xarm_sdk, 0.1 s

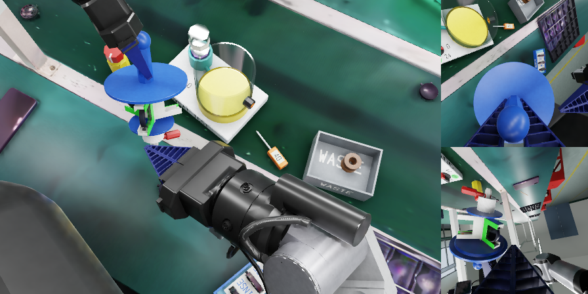R 232 135 305, -20 85 -48, -97 -11 20, 2. L 307 245 303, 8 -54 -84, -17 -84 52, 22. Camera 188 -68 869, 21 24 -95, 75 -66 0
right.set_servo_cartesian([231.5, 134.7, 305.3, 157.6, 58.5, -102.8])
right.set_gripper_position(18)
left.set_servo_cartesian([307.5, 245.1, 302.9, 148.3, -9.2, -6.2])
left.set_gripper_position(180)

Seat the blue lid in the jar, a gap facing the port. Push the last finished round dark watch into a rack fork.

right.set_servo_cartesian([276.9, 111.2, 299.5, 193.5, 54.3, -67.5])
right.set_gripper_position(24)
left.set_servo_cartesian([365.7, 239.6, 311.8, 159.5, -17.1, -7.7])
left.set_gripper_position(0)
